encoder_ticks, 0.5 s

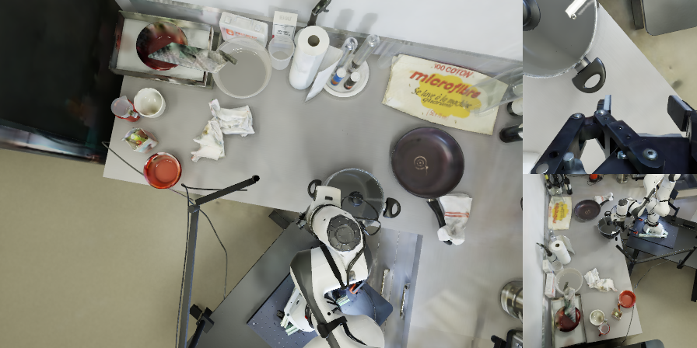R joints 69 -25 -17 -149 -11 128 -18, 257 319 261, 3 3 -100, -97 22 -3, 66. Camera 212 496 1090, 3 3 -100, 66 -75 0
2833,1765,1850,351,1928,3504,1845,66

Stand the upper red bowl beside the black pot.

2950,1775,1993,488,1961,3362,1929,66
